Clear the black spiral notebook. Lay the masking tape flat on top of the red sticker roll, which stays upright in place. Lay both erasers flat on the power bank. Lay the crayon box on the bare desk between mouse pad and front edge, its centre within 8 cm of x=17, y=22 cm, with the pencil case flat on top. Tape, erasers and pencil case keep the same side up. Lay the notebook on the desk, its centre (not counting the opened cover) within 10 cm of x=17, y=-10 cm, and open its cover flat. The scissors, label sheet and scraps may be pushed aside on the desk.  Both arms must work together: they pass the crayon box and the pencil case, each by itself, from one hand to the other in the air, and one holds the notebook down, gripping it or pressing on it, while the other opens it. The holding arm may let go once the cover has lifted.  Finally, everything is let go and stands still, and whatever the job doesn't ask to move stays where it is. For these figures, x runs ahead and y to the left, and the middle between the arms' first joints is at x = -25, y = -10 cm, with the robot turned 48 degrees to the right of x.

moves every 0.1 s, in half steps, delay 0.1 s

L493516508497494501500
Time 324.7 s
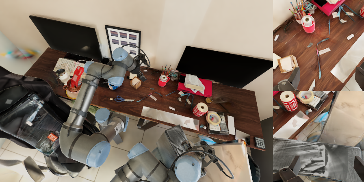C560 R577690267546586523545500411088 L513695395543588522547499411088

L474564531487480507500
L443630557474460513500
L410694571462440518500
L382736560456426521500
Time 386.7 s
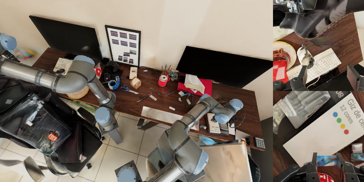C560 R667781343500600500433500426034 L294669410479594528425466557067

R381268528490440497490
R406322521492452498490
R390312505492450498490
R381316491490448497490
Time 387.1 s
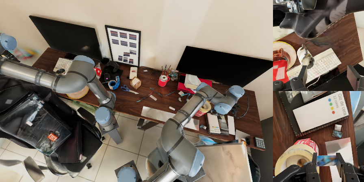C560 R651748347503600496457497410033 L294669410479594528425466557067

R374308487490446497490
R440412489495474497490
R484484496498494499490
R500504500
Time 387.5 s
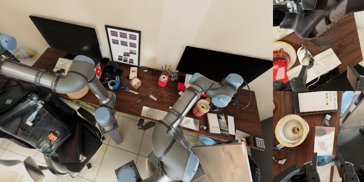C560 R634723345506600492481494402034 L294669410479594528425466557067

hold
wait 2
R496508520500494500490
R480524573503480499490
R455548651505460498490
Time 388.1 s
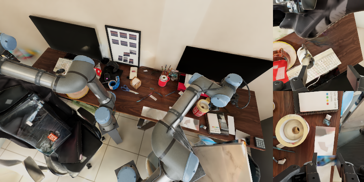C560 R633724348506600493483494402033 L294669410479594528425466557067

R418574725509438496490
R376596779510420494490
R406568690507446495490
R373578707509440496490
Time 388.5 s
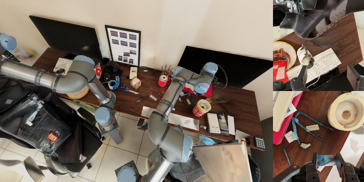C560 R618736387510599501521499402033 L294669410479594528425466557067

R316598743513424493490
R334586712510432494490
R307588695508432493490
R252602710511420492490
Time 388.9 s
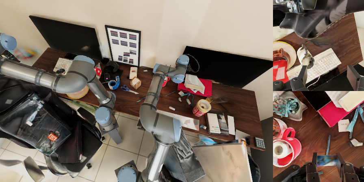C560 R590751425512599512558503419033 L294669410479594528425466557067

R278590681508430493490
R274588647511436492490
R242594638512430491490
R270584617511440492490
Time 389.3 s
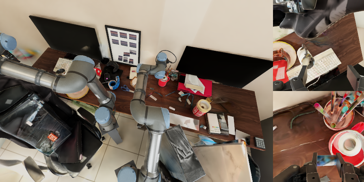C560 R548767457508597523588504453033 L294669410479594528425466557067

R294574582508448493490
R296570567510450494490
R261580571510442494490
R353550537506464497490
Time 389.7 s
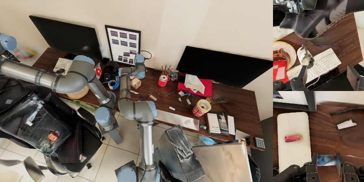C560 R504782474502595532599501489033 L294669410479594528425466557067

R437524515503486499490
R485508503
R498504499
R499504497
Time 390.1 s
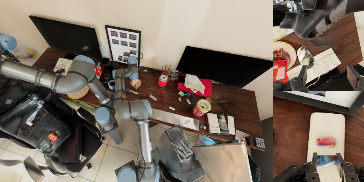C560 R491786478500594535600500500033 L294669410479594528425466557067

R501504498
hold
hold
hold
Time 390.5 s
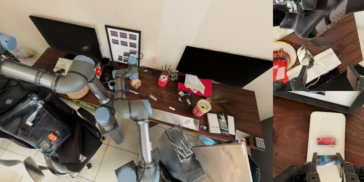C560 R491787477500594534600500500033 L294669410479594528425466557067

hold
R500512500
R502522501500498500490
R502530501
R503532499
R501528498
R501526498
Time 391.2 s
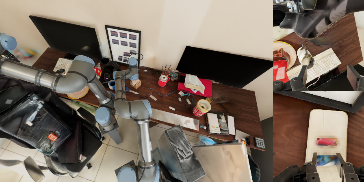C560 R491791478499594535600501500033 L294669410479594528425466557067

R500516500498500499518
R500510500498500499518
R500504500498500499518
R500502500500500500513
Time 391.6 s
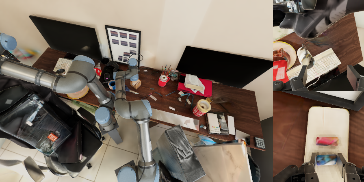C560 R492794478500594534600500500044 L294669410479594528425466557067

hold
hold
hold
hold
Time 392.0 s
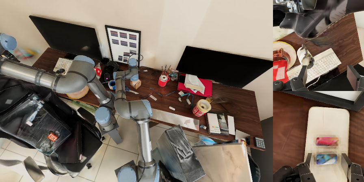C560 R492794478500594534600500500051 L294669410479594528425466557067

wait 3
R501490498
R501480498
R500470500
R499464502
R498462503503500499537
R499462502503500499537
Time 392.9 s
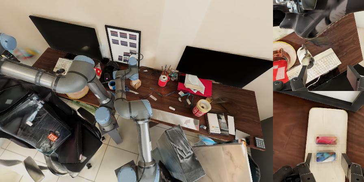C560 R492790477500594533600500500051 L294669410479594528425466557067

R501464503502500501536
R501466503500500500524
R501474503500500500512
R501482503
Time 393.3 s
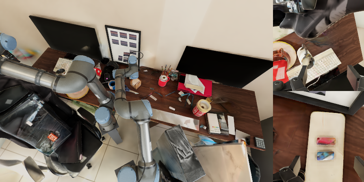C560 R492786477500594533600500500088 L294669410479594528425466557067

R499490502
R499492502
R499492502
R499492502
R499494502
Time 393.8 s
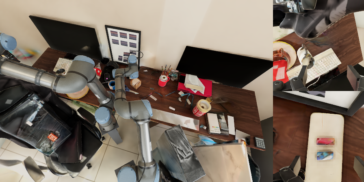C560 R492784477500594533600500500087 L294669410479594528425466557067

R499496502
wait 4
R528492491
R603474463495502497500
R706446418490504494500
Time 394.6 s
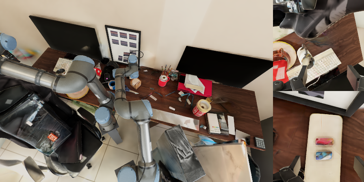C560 R495783477500594534600500500087 L294669410479594528425466557067

R795424357483506493500
R707446391489504496500
R726438349485504498500
R758430284482506499500
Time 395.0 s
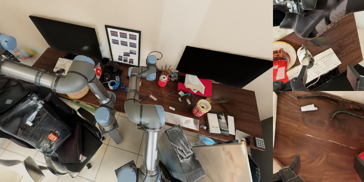C560 R537772456505597526600496498087 L294669410479594528425466557067

R726438308485506498500
R696442284486506501500
R690444237484504505500
R664450267486504504500
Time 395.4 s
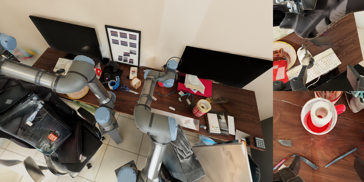C560 R577760418505599515600495495087 L294669410479594528425466557067

R615458285488504505500
R593468279487504507500
R580472307490504506500
R542482363495502504500
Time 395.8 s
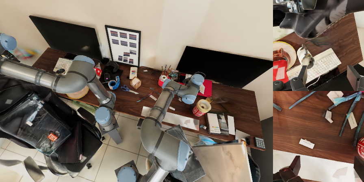C560 R602751374502600507600498492087 L294669410479594528425466557067

R523492410
R520492424
R504500484
hold
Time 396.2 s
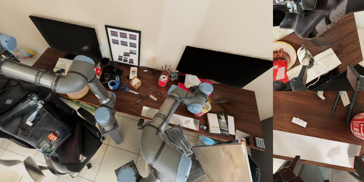C560 R606749359501600505600499492087 L294669410479594528425466557067

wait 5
R531516490499502502500
R609556456
R708608403
R662586419
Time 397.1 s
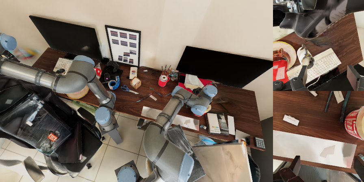C560 R619756354500600505600500491087 L294669410479594528425466557067

R683610382497500501500
R700634339
R672618356
R626598369
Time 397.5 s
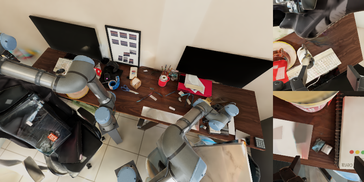C560 R655778329500600504600500491087 L294669410479594528425466557067

R583568404
R569558417
R512514482
hold
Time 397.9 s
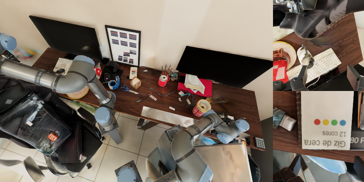C560 R670790313500600504600500491087 L294669410479594528425466557067

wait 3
R499510502
R499520502
R497528501
R497534498
R499526506
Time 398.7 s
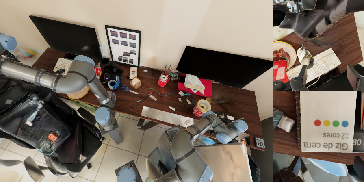C560 R669793313500600504600500491087 L294669410479594528425466557067

R500518512
R501508519
R503504520
R502502522
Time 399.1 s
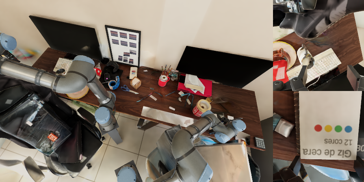C560 R669795316500600504600500491087 L294669410479594528425466557067

R503502520
R503502520
R503502520
R502502522
